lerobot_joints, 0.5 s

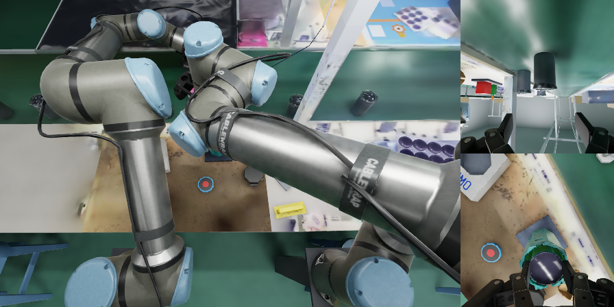R joints -37 -103 -100 -69 91 -7, 432 58 163, -1 0 -100, 87 -50 0, 47. L joints -83 -145 -54 -116 29 317, 739 21 129, -22 -90 -37, 97 -24 -1, 84. Camera 72 7 749, 41 1 -91, 0 -100 -1
{"right_j1.pos": -36.6, "right_j2.pos": -102.8, "right_j3.pos": -100.1, "right_j4.pos": -68.7, "right_j5.pos": 90.7, "right_j6.pos": -6.7, "right_grip.pos": 53, "left_j1.pos": -83.4, "left_j2.pos": -144.6, "left_j3.pos": -53.5, "left_j4.pos": -115.8, "left_j5.pos": 29.2, "left_j6.pos": 317.2, "left_grip.pos": 96}

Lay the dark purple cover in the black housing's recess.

{"right_j1.pos": -39.3, "right_j2.pos": -102.9, "right_j3.pos": -96.4, "right_j4.pos": -72.4, "right_j5.pos": 90.7, "right_j6.pos": -9.3, "right_grip.pos": 7, "left_j1.pos": -76.8, "left_j2.pos": -124.6, "left_j3.pos": -84.2, "left_j4.pos": -92.3, "left_j5.pos": 33.0, "left_j6.pos": 295.8, "left_grip.pos": 84}
